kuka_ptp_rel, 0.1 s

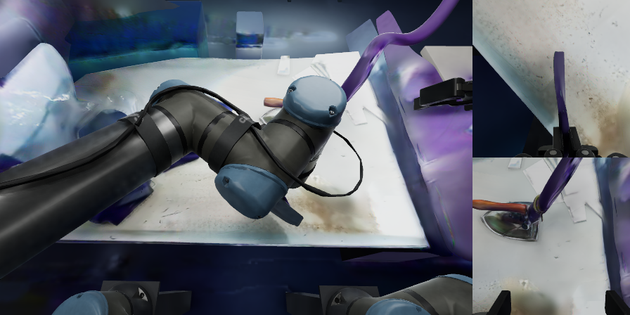R joints -74 -54 -112 -77 83 15, 375 -367 422, 48 0 -88, -1 -100 0, 88. L joints -129 -89 -107 -75 88 -91, 274 -94 222, 0 0 -100, 79 -62 0, 9. Camera 76 2 746, 49 2 -87, 2 -100 -1

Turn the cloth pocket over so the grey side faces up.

L: PTP_REL {A1 0.62, A2 0.54, A3 -0.49, A4 -0.14, A5 0.02, A6 1.68}
L: GRIP(0.4)
